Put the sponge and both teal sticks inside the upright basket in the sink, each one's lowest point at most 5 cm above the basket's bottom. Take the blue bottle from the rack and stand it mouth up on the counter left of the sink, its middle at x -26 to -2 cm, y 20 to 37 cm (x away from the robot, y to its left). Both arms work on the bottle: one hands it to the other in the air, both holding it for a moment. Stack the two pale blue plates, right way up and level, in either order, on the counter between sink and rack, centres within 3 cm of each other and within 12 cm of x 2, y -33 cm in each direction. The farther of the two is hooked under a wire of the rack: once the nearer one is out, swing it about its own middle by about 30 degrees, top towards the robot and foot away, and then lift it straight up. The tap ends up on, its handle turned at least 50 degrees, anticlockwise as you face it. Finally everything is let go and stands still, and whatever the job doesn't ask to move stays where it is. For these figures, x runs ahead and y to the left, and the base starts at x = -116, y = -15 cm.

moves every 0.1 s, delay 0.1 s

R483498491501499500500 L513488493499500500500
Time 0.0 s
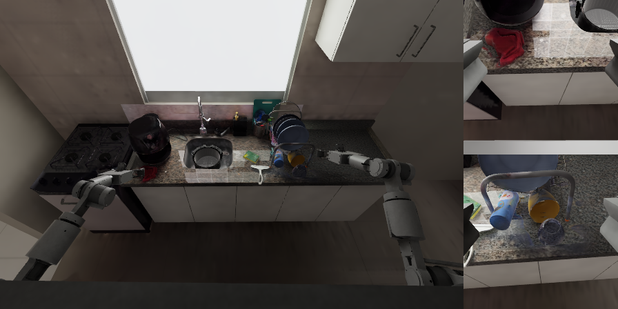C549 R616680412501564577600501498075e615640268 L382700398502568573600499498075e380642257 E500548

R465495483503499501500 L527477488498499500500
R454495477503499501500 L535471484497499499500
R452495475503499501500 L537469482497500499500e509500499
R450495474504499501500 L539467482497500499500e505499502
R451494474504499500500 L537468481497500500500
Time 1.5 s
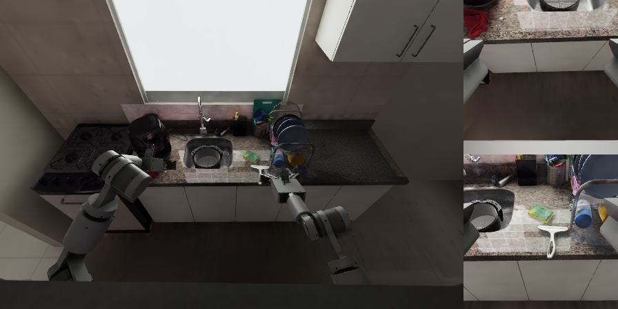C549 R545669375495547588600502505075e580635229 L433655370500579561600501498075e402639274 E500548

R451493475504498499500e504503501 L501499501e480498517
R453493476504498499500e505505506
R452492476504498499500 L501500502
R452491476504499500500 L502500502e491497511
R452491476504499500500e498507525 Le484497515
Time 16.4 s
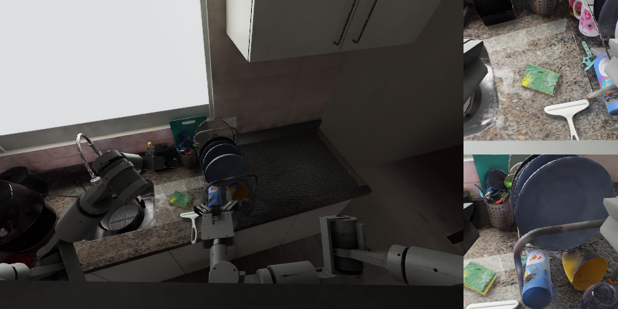C548 R486663352490532594599500510075e568633283 L433655378500579561600501499075e391638291 E500548

R500518500e501516498 L500518500e499515499
R500517499e500518498 L499517499e501517501
R500519500e500519499 L500519500e501518501
R500519500e501517498 L500519501e500516499
R500517500e500518499 L500518500e501517502
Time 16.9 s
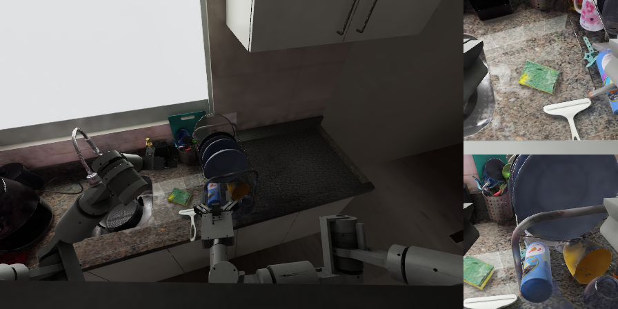C549 R482661345489532594599500512075e565630277 L430653370500579561600500500075e388636282 E500548

R500519500e500520499 L500518500e502519502
R500518500e500517499 L500518500e501517500
R500518500e501516498 L500518500e499515499
R500517500e500518499 L500517500e501517502
R500519500e500520499 L500519500e501519502
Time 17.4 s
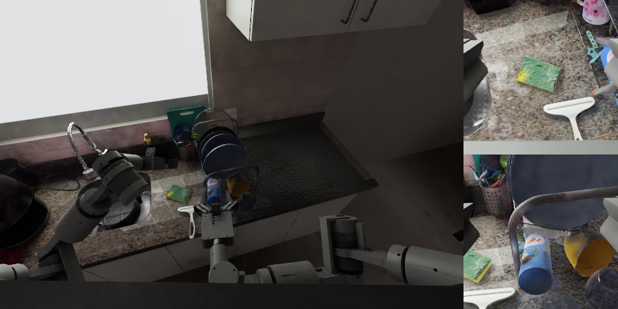C548 R489663349489532594599500512075e571632281 L436655375500579561600500500075e395638287 E500548

R500518500e500517499 L500518500e500517500
R500518500e501516499 L499518500e500515499
R499517500e500519499 L499517500e501518502
R500519500e500521499 L500518500e502520503
R500519500e500518499 L500519500e501517500
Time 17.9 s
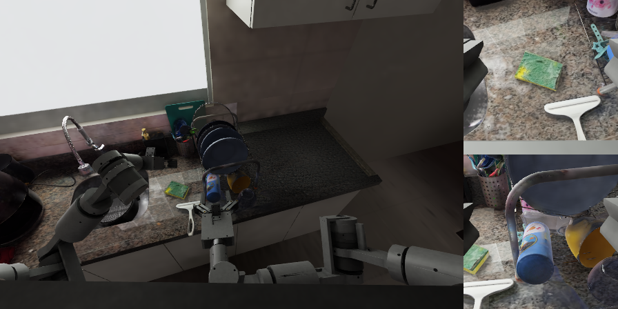C548 R491662343488532594599500512075e574631275 L438653368499579561600501500075e398636280 E500548

R500518500e500516499 L500518500e500516499
R500518500e501516498 L500518500e500515499
R500517499e500518499 L500518500e501517502
R500519500e500520500 L500519500e501519502
R499518500e500517499 L500518500e501517500
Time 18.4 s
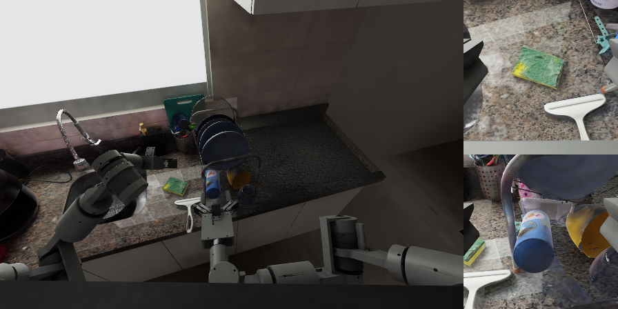C549 R485662349489532594599500512075e567631281 L432654375500579561600501500075e390636287 E500548

R500518500e501516498 L500518500e500515499
R500519500e501515497 L500518500e499514498
R499516501e500517499 L500517500e501516501
R500519500e500518499 L500519500e501518501
R500519500e501516498 L500519500e500516499
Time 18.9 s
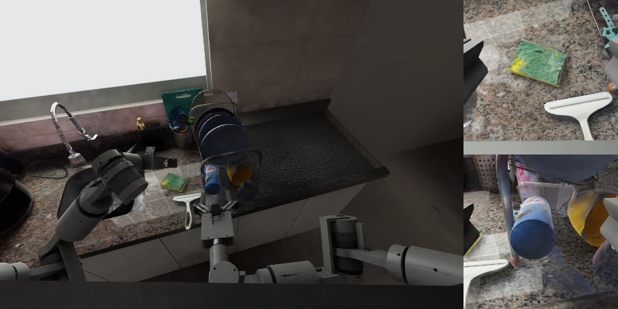C548 R487664349488532594599500513075e570634281 L434656374499579561600500501075e393639286 E500549

R500516500e500518499 L500517500e501517502
R500518500e500520499 L500518500e501519502
R500519500e500517499 L500518500e500517500
R500518500e501516499 L500518500e500516499
R499517500e500519499 L500517500e502518502
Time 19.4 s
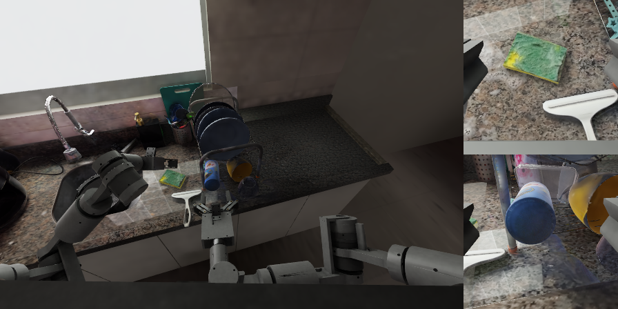C548 R488663345489532594599500511075e570632276 L436655371501579561600500499075e393637283 E500548

R499519500e500521499 L500519500e502520502
R500512500e500512499 L500513500e500512500
R500507500e501504498 L500506500e499503499
R500503500e501500498 L500503500e499499498
R500503499e501501498 L500503500e500500499
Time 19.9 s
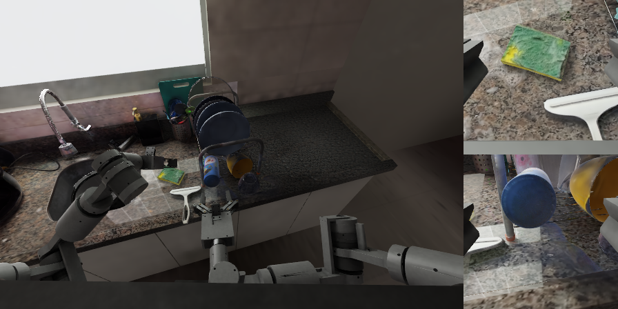C549 R486663347489533594599500512075e569633280 L434655373500579561600501500075e393638285 E500548

R500503500e501502498 L500503500e500501499
R500503500e500502499 L500503500e501502500
R500503500e500503499 L499503500e501503500
R499503500e500504499 L499503500e501503502
R499503500e500505500 L500503500e501504503
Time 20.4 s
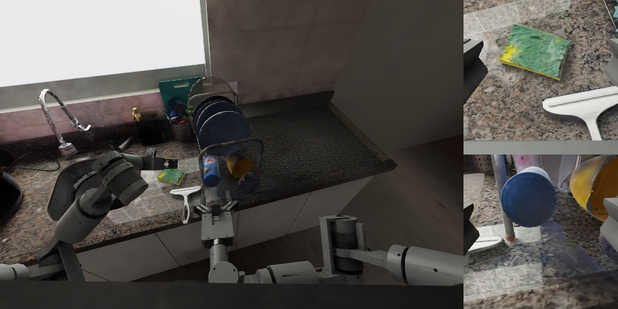C549 R486664348488532594599500512075e569633280 L434656373500579561600500499075e392639285 E500548

R500503500e500506500 L500503500e502505503
R500504500e501503498 L500504500e500502500
R500503500e501500498 L500503500e499500498
R500503500e501501498 L500503500e500501499
R500503500e501502498 L500503500e500501499
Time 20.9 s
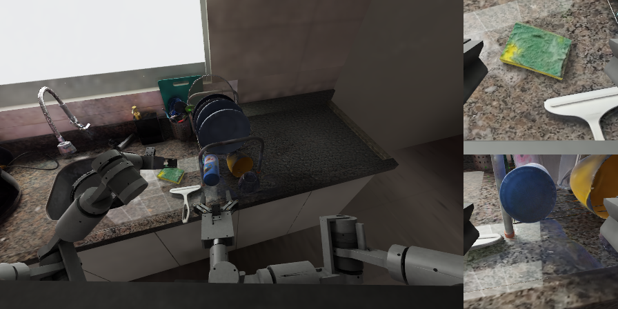C549 R486663348489532594599500512075e569633280 L433655373500579561600500500075e393638285 E500548

Re500502499 L500502500e500501500
Re500501499 Le501501501
Re500501499 Le501501501
Re500501500 Le501501501
Re500501500 Le501501501
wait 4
L501506502497494498500
L503510504495488497500
L505511505495485496500
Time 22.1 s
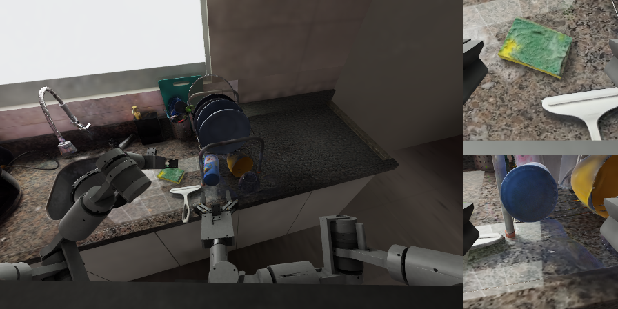C549 R486663348488532594599500512075e569633280 L434658374497581558600498508075e396637287 E500548

L505512506495484496500e516493517
L505512506494484496500e512491521
L505511507494485496500
L506512507494485496500
L506512506495484496500
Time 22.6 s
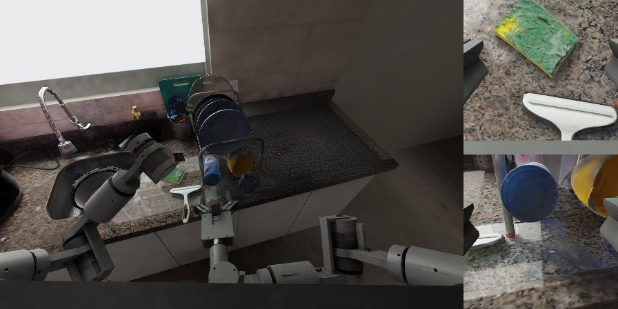C549 R486663348488532594599500512075e569633280 L436664377487588546592493539075e406633295 E500548

L505513506495484496500e507488521
L505512506494484496500e503486525
L504512506494485496500
L505511507494485496500
L506512506494484496500
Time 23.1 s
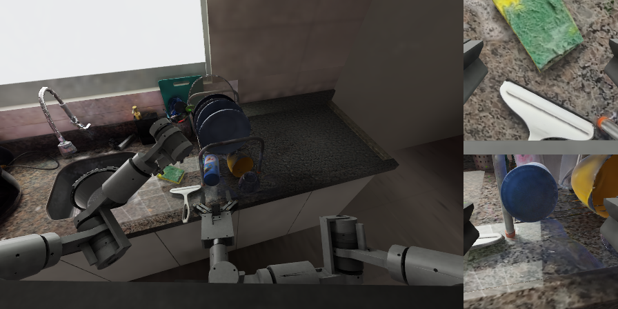C549 R486663348488532594599500512075e569633280 L438671380481593531574493567075e412627304 E500548

L506511507495484496500e504485522
L506512507494484496500e500484524
L504512507494484496500
L505512506494484496500
L506512507494484496500
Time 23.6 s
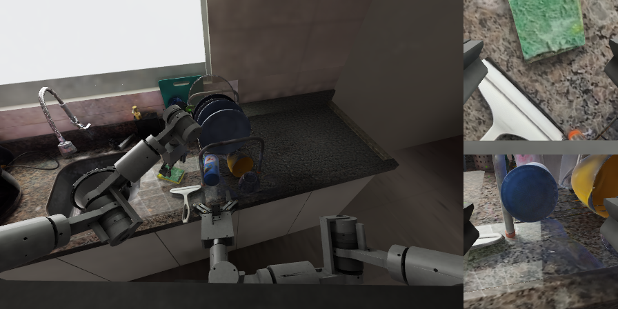C549 R486663348488532594599500512075e569633280 L441678383481597515549497587075e416619313 E500548

L505512506495487496500e499485518
L504512504496489497500e495488515
L499520504498494498500
L497527503
L498518500
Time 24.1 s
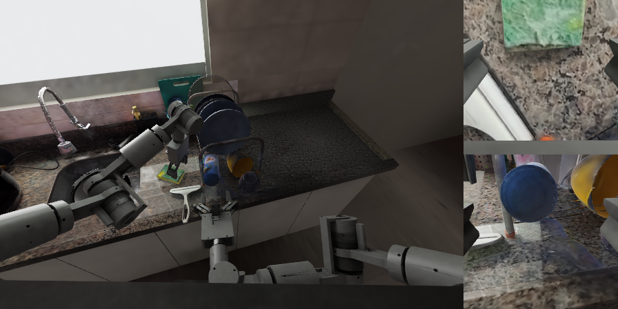C549 R486663348489532594599500512075e569633280 L442686386484599507534499594075e417614319 E500548

L499505500
hold
hold
L500509501
L499518503500499501500
L498519502
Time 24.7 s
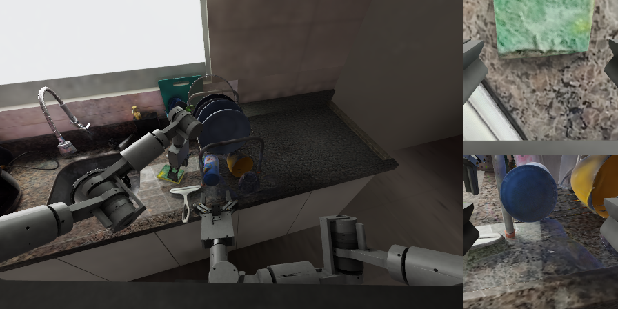C549 R486663348488532594599500512075e569633280 L441693386484599506534500594075e417615318 E500548

L498517501
L499510500
L500503500e494500502
L500501500500500500495e494500502
L499501500500500500495
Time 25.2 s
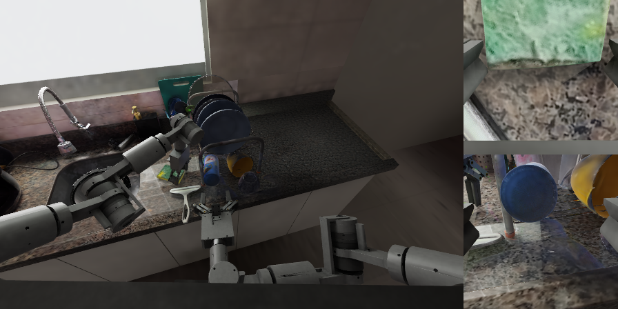C549 R486663348488532594599500512075e569633280 L441697386483598506534500594075e416615318 E500548

L500501500500500500495
L500501500500500500489
L500500500500500500495
L500500500500500500489
L500501500500500500489
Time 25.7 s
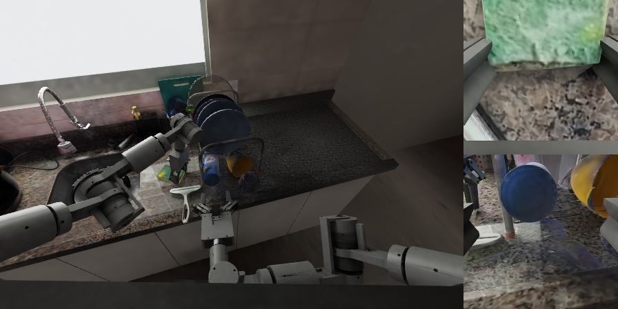C549 R486663348488532594599500512075e569633280 L441697386483598506534500594063e416614319 E500548

L500501500500500500495
L500500500500500500489
L500500500500500500495
L500501500500500500495
L500501500500500500495
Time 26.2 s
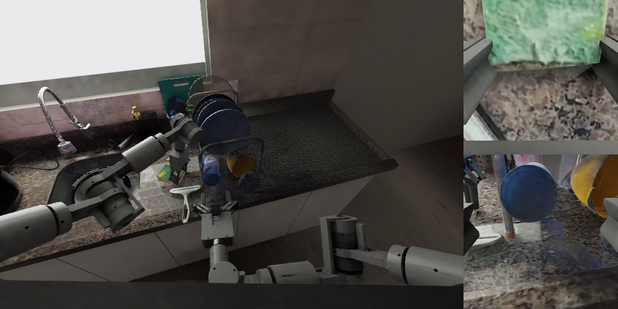C549 R486663348488532594599500512075e569633279 L441697386483598506534500594062e414615318 E500548

L500501500500500500505
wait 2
L489486497500501500500
L479472494500502500500
L464479492501505501500
L453489491501507502500
L446499489501507503500
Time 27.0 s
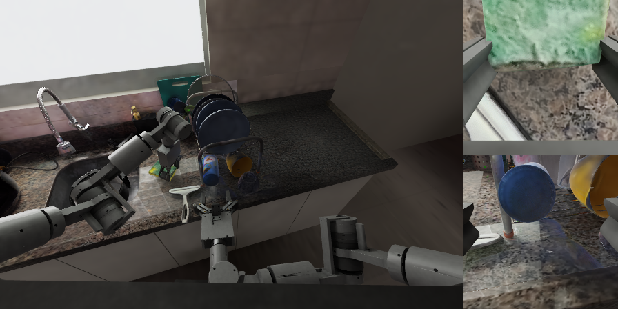C549 R486663348489532594599500512075e569633280 L430688384484598508539499592062e406619316 E500548

L443504490502507503500
L441505489502507503500
L442504489502507503500
L443504489501507503500
L444504490501508503500
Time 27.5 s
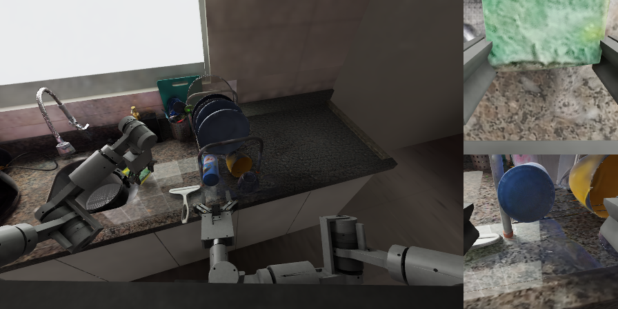C549 R486663348488532594599500512075e569633280 L401689379480597514553499585062e383628306 E500548

L443504491502508503500
L443504490502508503500
L444504490502507503500
L443504489501507503500
L446511490501507502500
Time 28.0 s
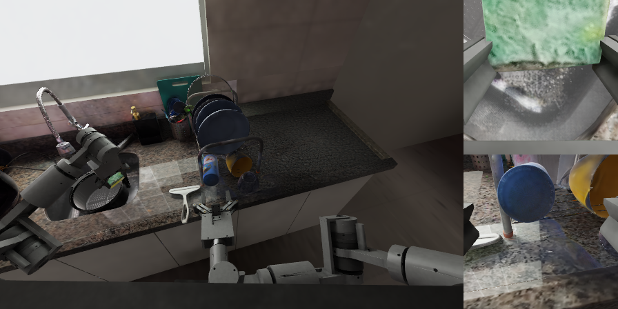C549 R486663348488532594599500512075e569633280 L368690374477595521566500575062e358629292 E500548

L449519491501507502500
L459530494500505501500
L470538496499503500500e492503481
L482543498e502506488
L491547500499501498500
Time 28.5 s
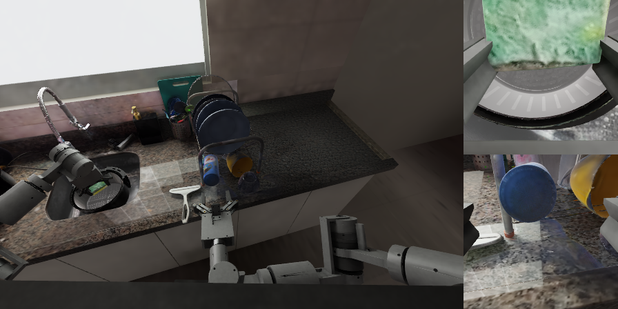C549 R486663348488532594599500512075e569633280 L350703372479595523573500569062e346628281 E500548

L494545502498501498500
L493545502
L496541503499500499500
L497537502498500498500
L499520502
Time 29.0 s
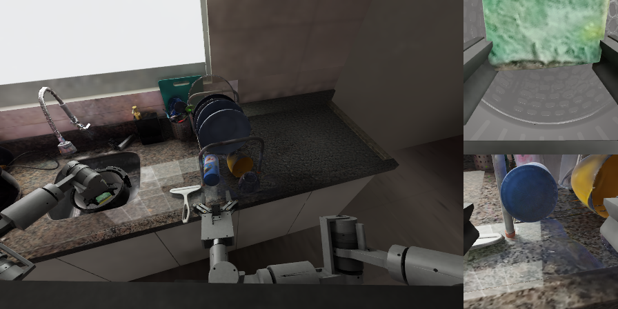C549 R486663348488532594599500512075e569633280 L346727373481596521573500568062e350630281 E500548

L500505501
L501501500500500500514
L501500500500500500512
L500500500500500500509
hold
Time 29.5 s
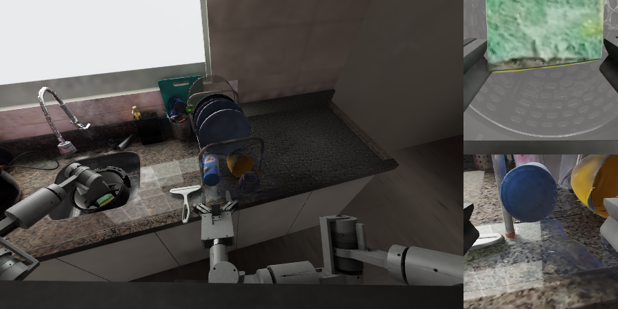C549 R486663348488532594599500512075e569633280 L345730373481596520573500568072e351630283 E500548

hold
hold
hold
hold
hold
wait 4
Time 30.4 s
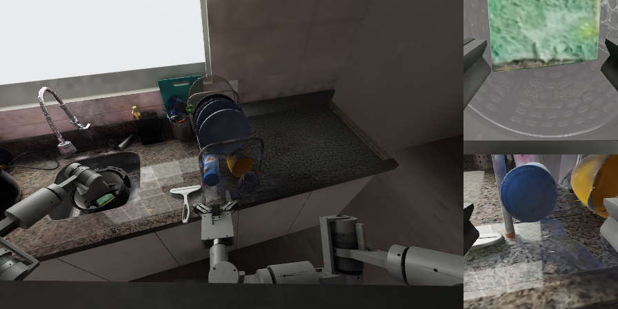C549 R486663348488532594599500512075e569633280 L345730373481596520573500568072e351630282 E500548

hold
hold
L500481500502505500500
L500462500504509500500
L501452499506511500500
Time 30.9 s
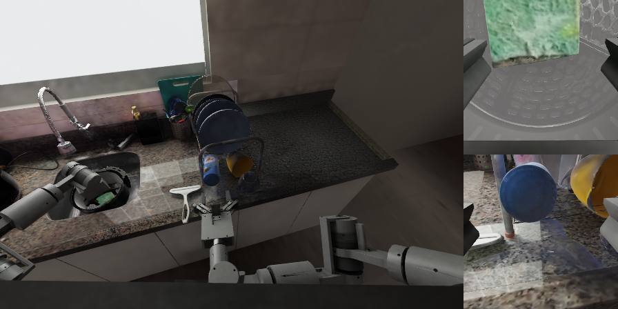C549 R486663348489532594599500512075e569633280 L347722374483596524578498563072e347628279 E500548

L503448499506512500500
L509451499506514501500
L515454500508516502500
L525464503508516502495e492498482
L532475503508515502495e499502486
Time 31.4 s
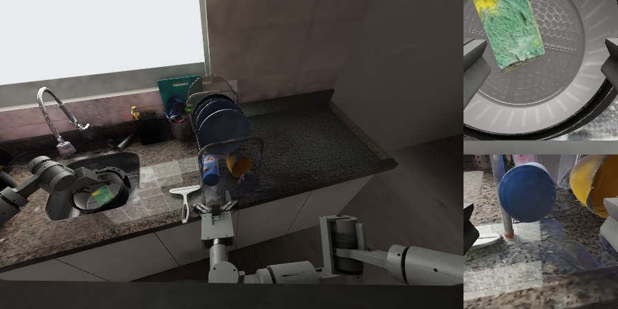C549 R486663348488532594599500512075e569633280 L354696374491591540592492538072e336624269 E500548

L539481505509515502495
L541487504508516503489
L542488505508516503489
L543487505509516503489
L542488505508516502489
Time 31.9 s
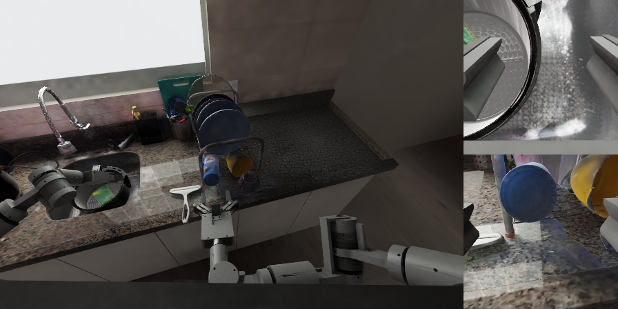C549 R486663348489532594599500512075e569633280 L376688377501583556599493508055e337625264 E500548

L542488505508516502489
L542489505509515503489e508506495
L543490504509516503491e508507495
L543492503508516502489
L543493503508516502493
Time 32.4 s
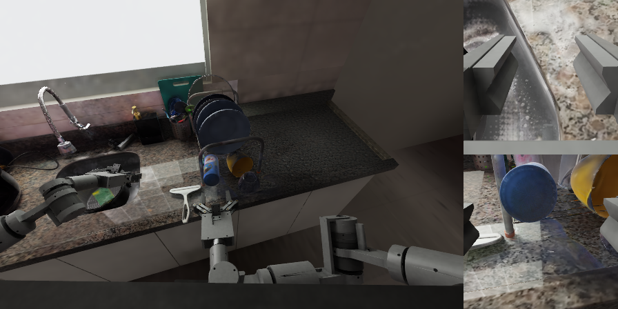C549 R486663348488532594599500512075e569633280 L399682379516574566597499477033e339627262 E500548

L544494503508516502500
L543496503508516502500
L544497502508516502500
L543498502508516502500
L545498502509516502500
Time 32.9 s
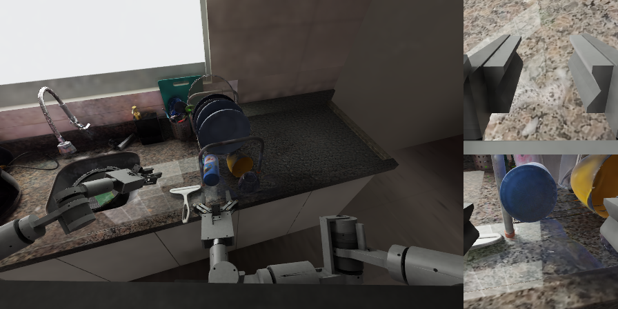C549 R486663348488532594599500512075e569633280 L421679380533565568587507451032e340627265 E500548

L545498501508516502500e508504510
L545498501508516502500
L544498502508515502500
L542500505507514502500
L539502509506512502500
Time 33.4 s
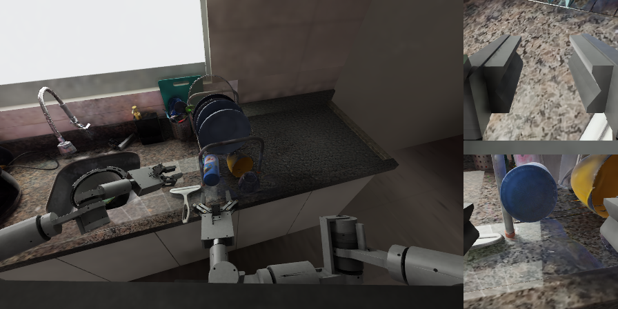C549 R486663348488532594599500512075e569633280 L445678381551556565569520430032e344628272 E500548

L531508516503506501500
L523512522
L513507513
L504500503
hold
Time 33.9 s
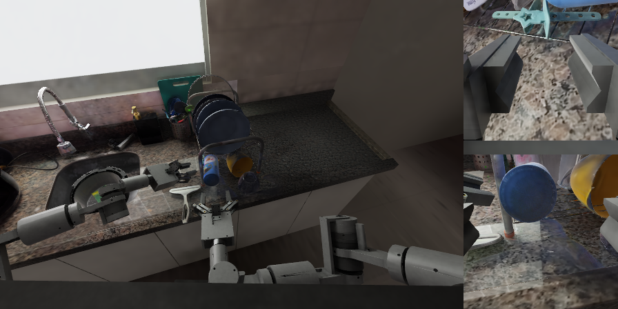C549 R486663348489532594599500512075e569633280 L457682388555555564563524426032e352630282 E500548

hold
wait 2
L509505508500501499495
L518510517500501498495
L518508518500500499489
L514508515500500500489
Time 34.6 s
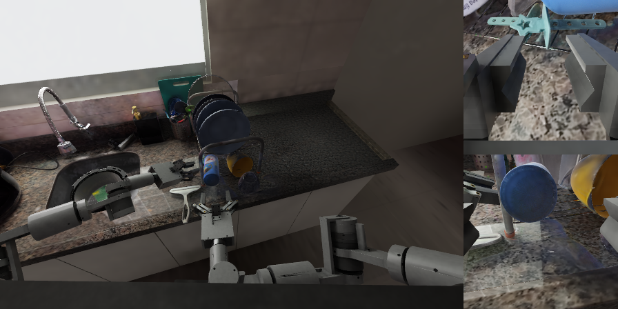C549 R486663348488532594599500512075e569633280 L462685393556554563563523425025e356630285 E500548

L508504508500500500489
L503501502500500500495
hold
hold
hold
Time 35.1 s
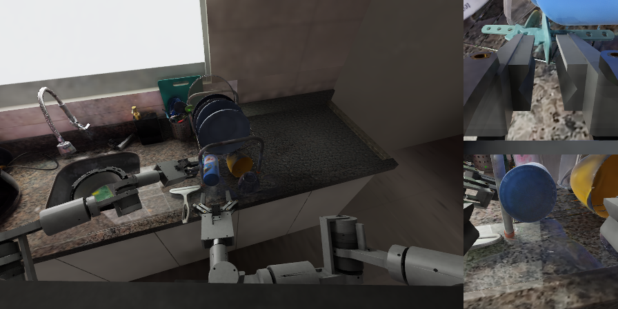C549 R486663348488532594599500512075e569633280 L464686395556554563562523425014e359631288 E500548

L504503503
L507505506
L505503504
L501501501
L500501500500500500495
L500501500500500500495
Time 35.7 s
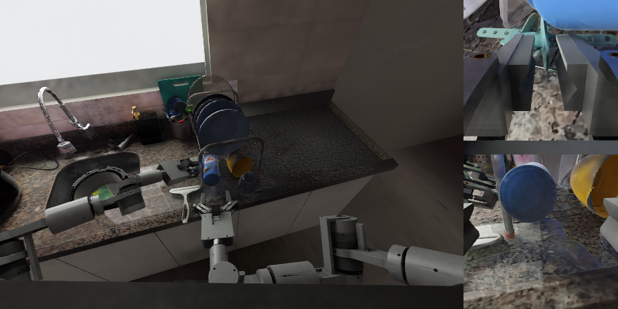C549 R486663348488532594599500512075e569633280 L466687397556554563563523425013e361631289 E500548

L500500500500500500494
L500501500500500500495
L500501500500500500495
hold
hold
